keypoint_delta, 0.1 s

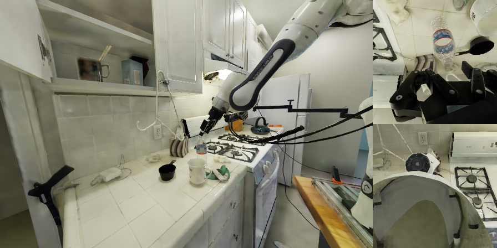R 97 161 673, -42 85 32, -62 0 -79, 60. Camera 376, 0 15 99, 100 3 0

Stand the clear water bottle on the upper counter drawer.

R492511503497500497503500504
